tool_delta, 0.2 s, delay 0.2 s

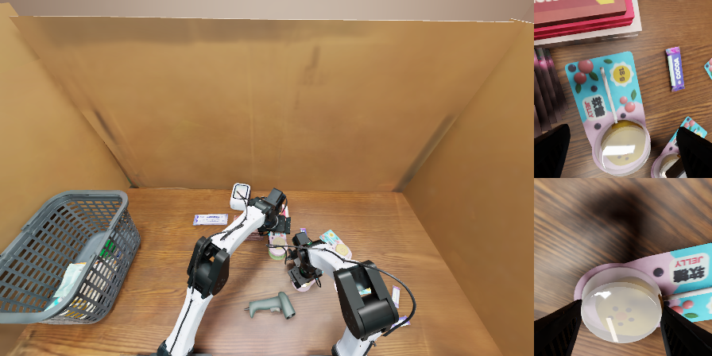R 153 892 314, 0 100 -1, 89 0 45, 66. L 52 796 488, 27 93 24, 96 -24 -14, 87. Camera 913, 1 71 71, 100 -1 0

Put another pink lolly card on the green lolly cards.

R500500500500500500494 L486500477498503507494
